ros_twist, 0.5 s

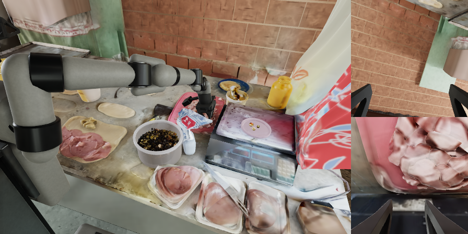R 512 -472 69, -2 -26 -97, 100 -6 -1, 37. L 273 257 444, 94 5 -35, -16 94 -29, 89. Camera -285 -588 681, 75 26 -61, 33 -94 0

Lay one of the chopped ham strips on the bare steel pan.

right_twist: {linear: {x: 0.009, y: 0.002, z: -0.071}, angular: {x: 0.00, y: 0.00, z: 0.00}}
right_gripper: {position: 0.038}
left_twist: {linear: {x: 0.000, y: 0.000, z: 0.000}, angular: {x: 0.00, y: 0.00, z: 0.00}}
left_gripper: {position: 0.089}
